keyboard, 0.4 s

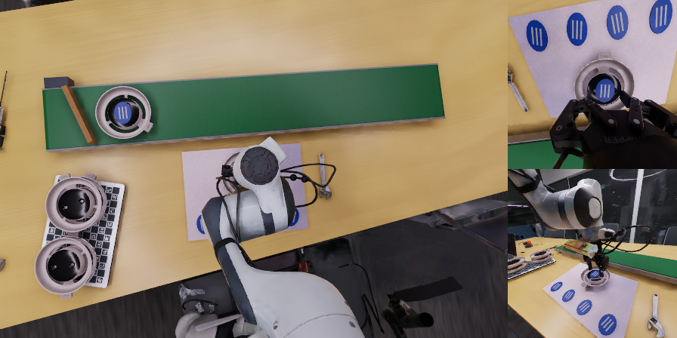R 57 843 36, 0 100 0, -100 0 7, 70. Camera 893, 9 99 6, 100 -9 0

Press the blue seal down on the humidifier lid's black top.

> d1 s1 x1
